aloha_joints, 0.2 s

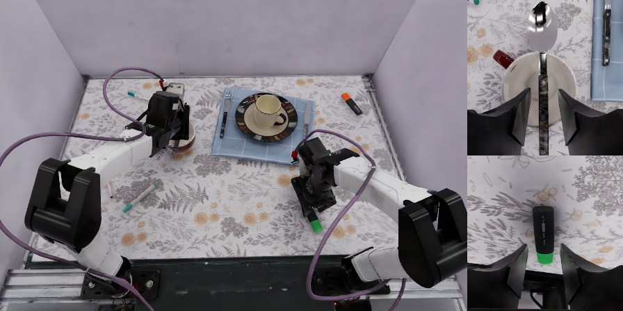R joints 21 83 47 -49 0 6, 192 -226 31, 8 2 -100, 27 -96 0, 42. L joints -20 99 65 -8 -11 -9, 436 171 107, 76 -8 -64, -10 -99 0, 36. Camera -101 15 831, 52 -2 -86, -2 -100 1
[-0.356, 1.721, 1.138, -0.136, -0.189, -0.160, 0.40, 0.375, 1.451, 0.812, -0.848, -0.005, 0.106, 0.46]

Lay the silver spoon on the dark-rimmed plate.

[-0.357, 1.727, 1.104, -0.113, -0.197, -0.165, 0.40, 0.376, 1.430, 0.839, -0.915, -0.001, 0.109, 0.46]
